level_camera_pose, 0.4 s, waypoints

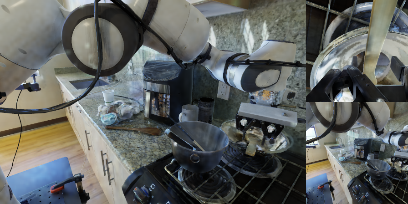R 367 333 492, 7 99 12, -82 -1 57, 56. Camera 443, 0 34 94, 100 1 0
R592583373507599512418499557056

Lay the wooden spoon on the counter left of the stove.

R592588373508599511420500559056
